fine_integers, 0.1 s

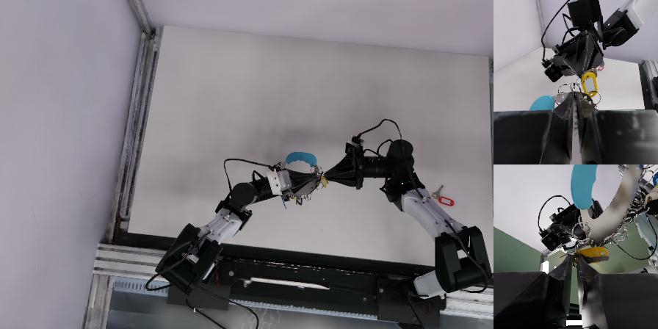R 280 -16 223, -5 99 -10, -55 -11 -83, 2. L 271 33 216, 37 -91 19, -93 -37 2, 2. Camera 11 173 1369, 23 3 -97, 11 -99 0
28048,-1582,22329,-16323,4514,4839,244,27114,3349,21575,13260,-8702,15779,165

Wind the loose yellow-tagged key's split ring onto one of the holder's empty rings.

27945,-1667,22024,-16322,4429,4827,0,27111,3350,21567,13277,-8695,15773,0
